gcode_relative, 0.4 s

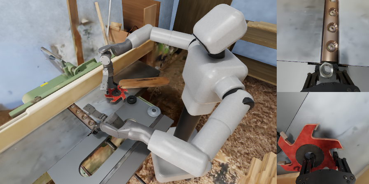R 531 -158 46, 3 13 -99, 99 -16 0, 46. L 622 96 36, 51 -43 -74, -64 -77 0, 35. Camera 441 543 758, -9 -69 -72, -99 14 0

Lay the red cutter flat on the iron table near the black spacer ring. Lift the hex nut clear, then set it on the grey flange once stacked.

T1 G91 G1 X9.4 Y3.2 Z-3.3 A-1.4 B0.0 C-0.1 S0.1
T2 G91 G1 X0.0 Y0.0 Z0.0 A0.0 B0.0 C0.0 S0.0
